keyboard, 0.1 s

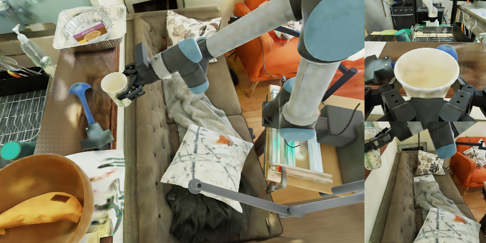R -222 511 423, -89 42 -16, -18 1 98, 80. Camera 1199, 0 87 49, 100 0 0

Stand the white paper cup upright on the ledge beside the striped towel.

> a14 r13 s11
